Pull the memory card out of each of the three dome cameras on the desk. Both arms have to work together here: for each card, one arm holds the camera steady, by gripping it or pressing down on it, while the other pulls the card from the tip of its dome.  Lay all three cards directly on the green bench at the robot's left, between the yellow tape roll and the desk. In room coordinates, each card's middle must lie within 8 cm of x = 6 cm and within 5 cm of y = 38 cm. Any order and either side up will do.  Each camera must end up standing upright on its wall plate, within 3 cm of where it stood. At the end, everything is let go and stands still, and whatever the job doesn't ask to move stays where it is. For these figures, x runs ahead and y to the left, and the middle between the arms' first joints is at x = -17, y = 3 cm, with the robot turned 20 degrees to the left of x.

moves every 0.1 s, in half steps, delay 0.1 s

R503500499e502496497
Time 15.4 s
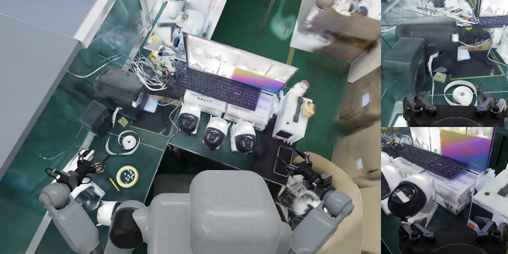C572 R619789314467558575591500541090e588769190 L396790314532559574592499461090e426766191

R510500495500500493500e510486488
R522500493498500484500e520472473
R528498490497498479500e534454462
R531494489497494475500e545438453
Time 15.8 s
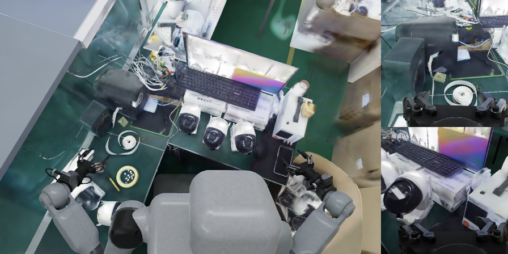C572 R622789313471560575591494540090e590765186 L396790314532559574592499461090e426766191

R531492489498492470500e554420447
R526488493497490467500e559404445
R513484499498488470500e564388449
R498482506500484471500e570374458
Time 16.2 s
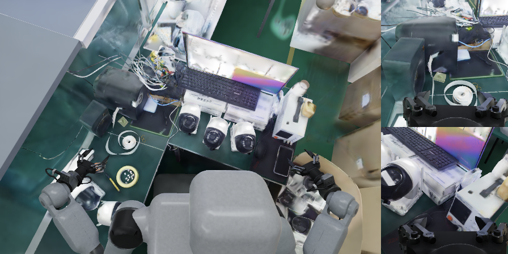C572 R629786313481564574586475544090e601749177 L396790314532559574592499461090e426766191

R481484511502482475500e572364470
R459488516503480481500e572356485
R436496518503480488500e574352503
R418504516502480494500e573352524
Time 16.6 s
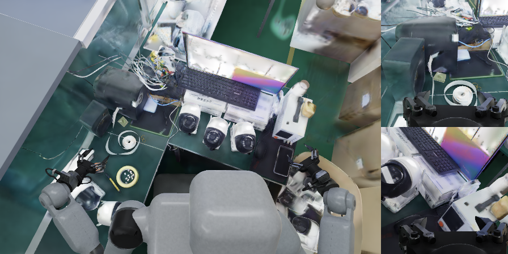C572 R625780318483563576576459550090e614723172 L396790314532559574592499461090e426766191

R402512511501480503500e573358542
R394518505500484512500e568368561
R392526497498490518500e564380575
R393534485496496521500e559396586
